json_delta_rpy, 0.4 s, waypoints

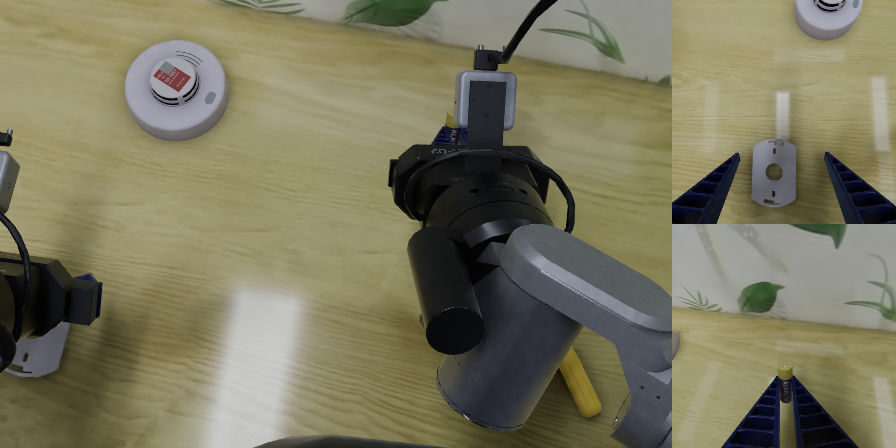R 500 -52 81, 79 15 -60, 13 -99 -7, 13. L 342 285 73, 49 -2 -87, -4 -100 0, 86. Camera 123 10 885, 33 4 -94, 11 -99 0

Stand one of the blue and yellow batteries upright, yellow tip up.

{"right": {"position": {"x": 21.8, "y": 34.2, "z": -13.2}, "rotation": {"roll": -0.3, "pitch": -16.6, "yaw": 4.4}, "grip": 0.00}, "left": {"position": {"x": -39.2, "y": 14.6, "z": -12.2}, "rotation": {"roll": 0.0, "pitch": 1.1, "yaw": -0.5}, "grip": 0.82}}
